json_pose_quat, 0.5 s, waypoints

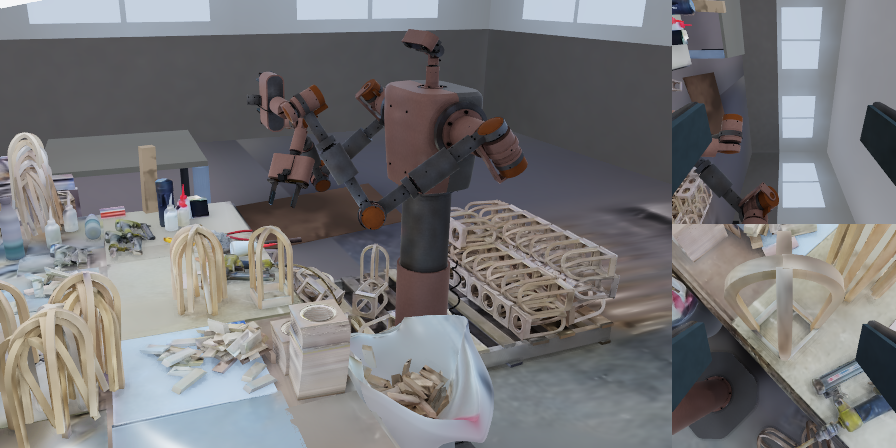R 429 -190 315, 40 41 -82, 72 -70 0, 75. L 522 -36 689, 1 -100 0, -1 0 100, 78. Camera 938 1742 964, -32 -88 -34, -94 34 0
{"right": {"position": [0.429, -0.190, 0.315], "rotation": [0.118, -0.878, -0.372, -0.276], "gripper": 0.075}, "left": {"position": [0.522, -0.036, 0.689], "rotation": [0.709, 0.706, 0.000, 0.004], "gripper": 0.078}}

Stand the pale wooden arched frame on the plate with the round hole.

{"right": {"position": [0.461, -0.160, 0.260], "rotation": [0.116, -0.878, -0.372, -0.276], "gripper": 0.044}, "left": {"position": [0.522, -0.037, 0.687], "rotation": [0.709, 0.706, 0.000, 0.002]}}
